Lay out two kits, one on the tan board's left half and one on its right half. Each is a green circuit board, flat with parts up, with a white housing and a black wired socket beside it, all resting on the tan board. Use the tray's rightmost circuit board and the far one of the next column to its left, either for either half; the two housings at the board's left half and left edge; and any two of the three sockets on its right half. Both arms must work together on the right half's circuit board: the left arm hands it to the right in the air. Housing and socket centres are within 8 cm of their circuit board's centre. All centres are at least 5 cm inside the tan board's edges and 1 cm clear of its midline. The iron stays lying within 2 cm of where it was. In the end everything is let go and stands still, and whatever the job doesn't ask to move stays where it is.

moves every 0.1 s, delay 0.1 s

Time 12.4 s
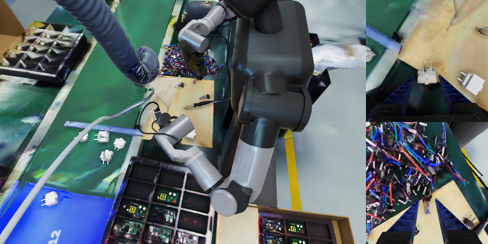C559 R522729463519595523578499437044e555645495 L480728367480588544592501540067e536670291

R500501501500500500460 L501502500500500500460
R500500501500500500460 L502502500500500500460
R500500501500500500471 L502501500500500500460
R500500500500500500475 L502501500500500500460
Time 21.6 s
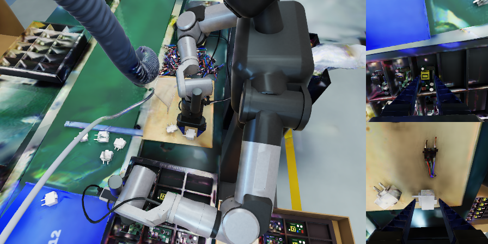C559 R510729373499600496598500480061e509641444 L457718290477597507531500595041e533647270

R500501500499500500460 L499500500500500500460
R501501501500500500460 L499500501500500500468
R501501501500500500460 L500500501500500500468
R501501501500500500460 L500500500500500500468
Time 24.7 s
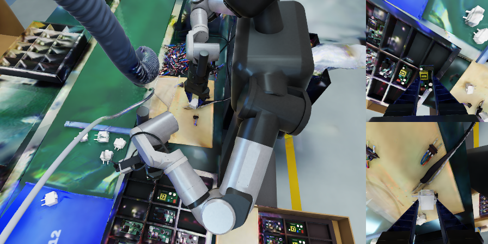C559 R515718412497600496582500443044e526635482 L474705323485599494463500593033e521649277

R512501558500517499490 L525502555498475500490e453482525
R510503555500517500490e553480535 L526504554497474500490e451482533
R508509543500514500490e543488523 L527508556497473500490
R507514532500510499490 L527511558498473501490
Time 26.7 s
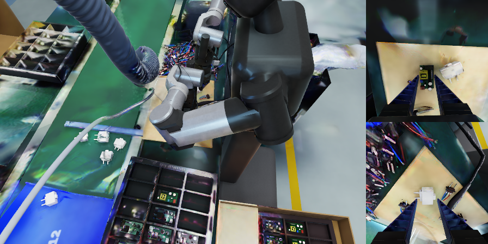C559 R520723442496600497560499420054e552625501 L503729383499597476400501507043e491647335

R501485499 L501497501e493485504
R500489499 L500493501e491481504
R499494499 L496484498500501501500
R499498499 L499479498
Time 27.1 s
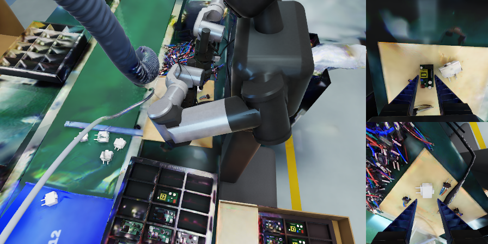C559 R520718442496600496560499420054e553623502 L503727383499597476400501507044e489643336

L497476492501505498500
L495476485501510496500e488473482
L491480473502515494500e489470469
L489485465503520493500
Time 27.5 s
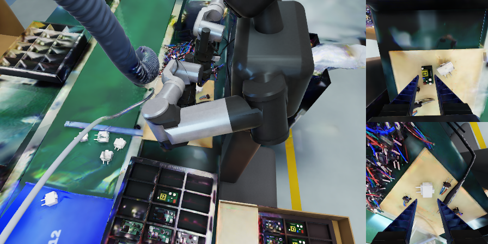C559 R520718442496600496560499420054e553623502 L502718378501597477402506518044e486636329

L489489458503523492500
L491490457505525491500
L490491455505524491500
L491491455505524491500
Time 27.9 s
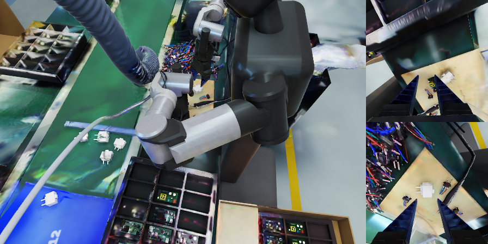C559 R520717442496600496560499420054e553623502 L497713361506598481416515553044e486627309

L490491455505524491500
L490492455506523491500e522486456
L489493455507523492500e525487459
L488494455507523493500
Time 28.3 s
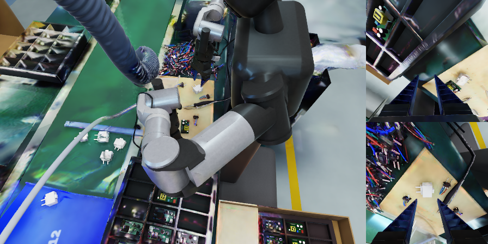C559 R520717442496600496560499420054e553623502 L493709342513598486446519582044e494619290

L488494455507523493500
L488495454507523493500
L487497453508523494500
L486498453508522494500
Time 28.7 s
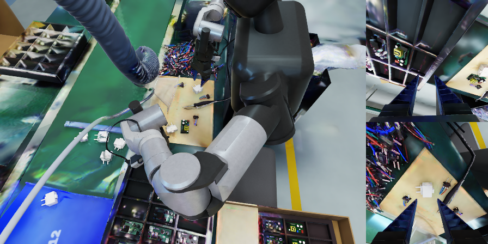C559 R520717442496600496560499420054e553623502 L489707322519598491484512598044e503613278

L488498458507518495500
L490499464506516496500
L493499475504511498500e507502494
L495499484502505499500e505503496
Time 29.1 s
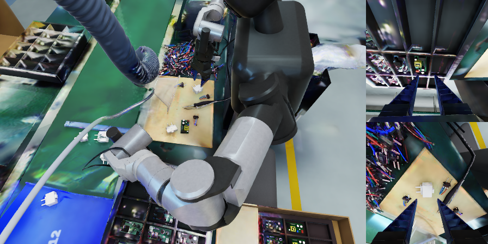C559 R520717442496600496560499420054e553623502 L485706306524597494514502599044e508610274

L497500493
L498500498
hold
hold
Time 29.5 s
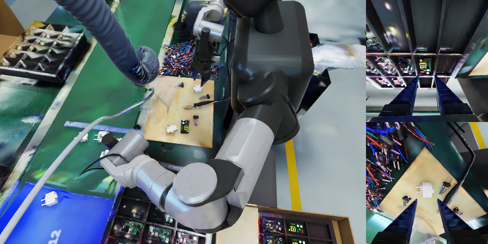C559 R520717442496600496560499420054e553623502 L484706303525597494518501598044e509611273

L499503500501500500495
L498506500501500500495
L498512498
L498517497
L499518497
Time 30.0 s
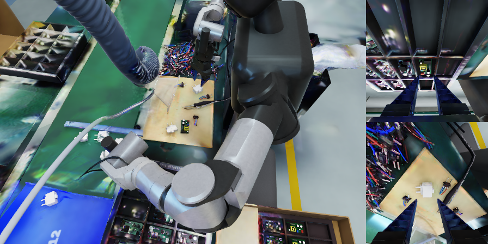C559 R520717442496600496560499420054e553623502 L483710303525597495518500598040e509613273

L499516498
L500513499
L500511500
L500509501
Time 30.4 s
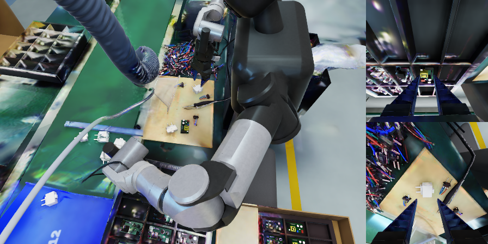C559 R520717442496600496560499420054e553623502 L483716302525597495518500598040e508616274

L500507501
L500504500
L500503501
L500502501500500500460
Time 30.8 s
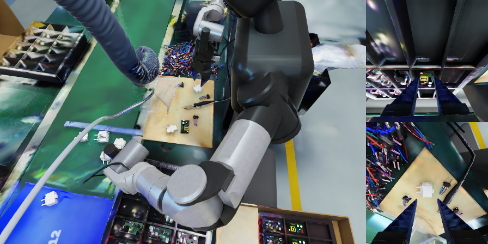C559 R520717442496600496560499420054e553623502 L483718302525597495518501598039e507617274

L500501501500500500460
L500501501500499500468
L500501501500499500468
L500501501500500500468
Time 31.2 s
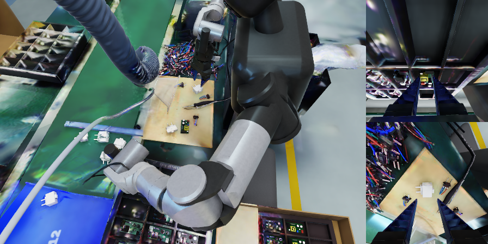C559 R520717442496600496560499420054e553623502 L483718302525597495518501598033e507617274

L500496501
L500490501
L500480500
L499472501
L498476501
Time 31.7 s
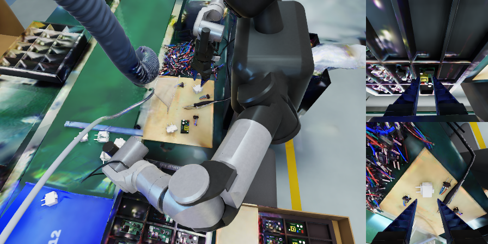C559 R520717442496600496560499420054e553623502 L483713302526596495518501598033e508615274

L498484501
L499492501
L499497501
hold
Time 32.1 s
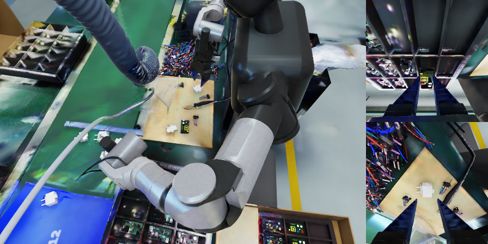C559 R520717442496600496560499420054e553623502 L483707302525597495518501598033e509611273

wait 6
R500499495500498500500 L501499506500497500490
R499497490499495501500 L503499511500494501490
R497494478497488501500 L507499523500489502490
R495493469496484501500 L510498531499485502490
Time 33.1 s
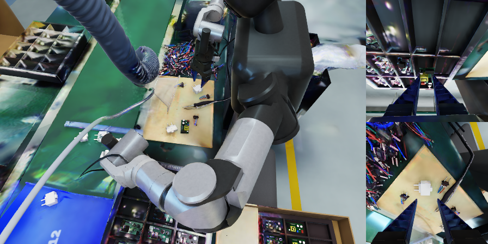C559 R520717438496600495565499424054e551624501 L484707306524597496510501599033e509611273

R493491460494480503500 L513498542500481502490
R492489455493476504500 L515498549500477503490
R492488452493475504500 L517499551500476503490
R491489452494475504500e474519480 L517499551501477502490
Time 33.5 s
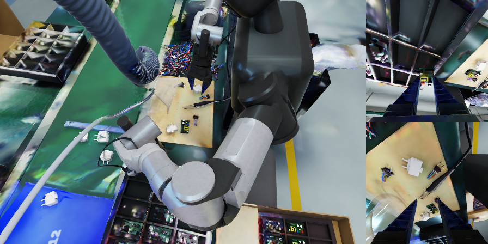C559 R517712421495599485586496449054e542628497 L489706323521598502476503597033e508612274

R491491459495479504500e479518481 L517501551501477501490
R491491465495483504500 L517502551501476502490e490521509
R493494478497489503500 L518503551502476501490e490525511
R494496486498493502500 L519505550502476500490
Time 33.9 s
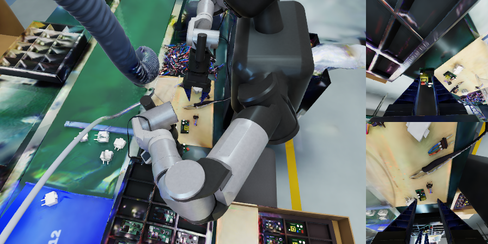C559 R515708404496597476597499477054e533634490 L496707344516598510441501581033e504618278

R497499494499497501500 L518506550502476500490
R498500498 L519506550503476499490
L518506549503476499490
L519506548503476498490
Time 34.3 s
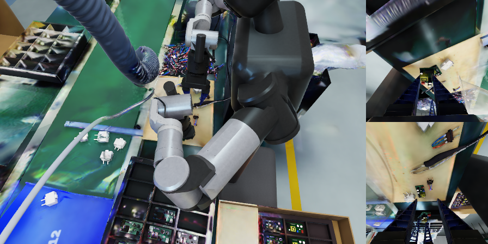C559 R514707402495597474598500482054e531634488 L502709365510598518414499551033e499628286

L517505541503480498490e495536527
L515505535502483498490e499535525
L510503525502488498490
L507502516502494499490
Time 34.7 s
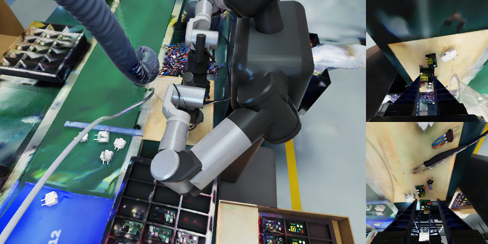C559 R514707402495597474598500482054e531634488 L508711381506597524403500524033e496641296

L502502506500497500490
L502501502
hold
hold
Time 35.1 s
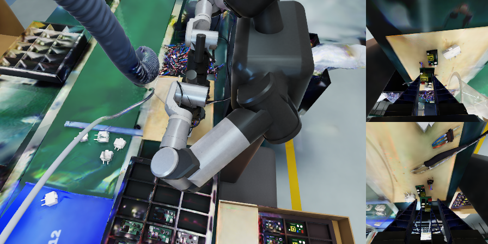C559 R514707402495597474598500481054e531634488 L509711384506597525402501520033e496643299

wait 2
R499502498
R499503495
R498506490
R497509486
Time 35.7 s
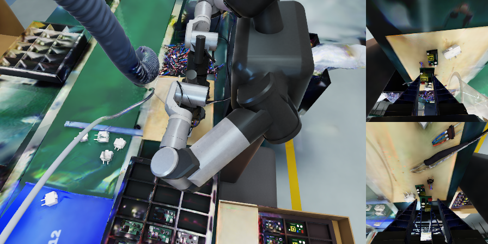C559 R513708400495596474598500481054e530636486 L509711384506597525402501520033e496643299

R496509486
R496507488
R497504494
R498502498
